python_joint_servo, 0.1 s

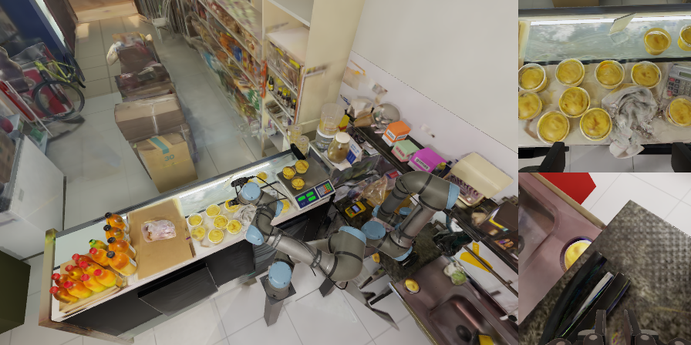R joints -152 -109 -157 -21 65 -190, -131 -581 -76, -51 7 -86, 66 68 -33, 19. L joints -46 -54 -111 -85 73 40, 373 364 425, 48 1 -88, 1 -100 -1, 88. Camera -321 567 1529, 58 -26 -77, -41 -91 0
right.servo_j([-2.648, -1.901, -2.747, -0.375, 1.134, -3.321])
right.gripper.move(0.019)
left.servo_j([-0.805, -0.938, -1.930, -1.475, 1.269, 0.692])
left.gripper.move(0.088)

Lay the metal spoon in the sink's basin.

right.servo_j([-2.614, -1.956, -2.697, -0.462, 1.219, -3.383])
